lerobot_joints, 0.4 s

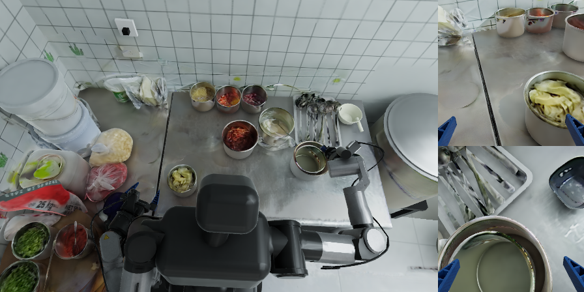R joints -5 -74 -9 -99 -53 64 -33, 441 -532 208, 56 -21 -80, -64 -73 -25, 101. L joints 53 14 26 -133 -69 -42 -8, 239 319 203, 92 -26 -30, -28 -96 -2, 101. Camera -102 -18 1311, 46 2 -89, 5 -100 0
{"right_j1.pos": -4.6, "right_j2.pos": -73.5, "right_j3.pos": -8.8, "right_j4.pos": -98.9, "right_j5.pos": -53.4, "right_j6.pos": 64.0, "right_j7.pos": -33.1, "right_grip.pos": 100, "left_j1.pos": 53.4, "left_j2.pos": 13.5, "left_j3.pos": 26.5, "left_j4.pos": -133.2, "left_j5.pos": -69.0, "left_j6.pos": -42.3, "left_j7.pos": -7.7, "left_grip.pos": 100}

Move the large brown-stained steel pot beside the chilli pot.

{"right_j1.pos": -8.2, "right_j2.pos": -77.6, "right_j3.pos": -4.8, "right_j4.pos": -96.6, "right_j5.pos": -65.3, "right_j6.pos": 75.3, "right_j7.pos": -39.6, "right_grip.pos": 100, "left_j1.pos": 53.4, "left_j2.pos": 13.5, "left_j3.pos": 26.5, "left_j4.pos": -133.2, "left_j5.pos": -69.0, "left_j6.pos": -42.3, "left_j7.pos": -7.7, "left_grip.pos": 100}
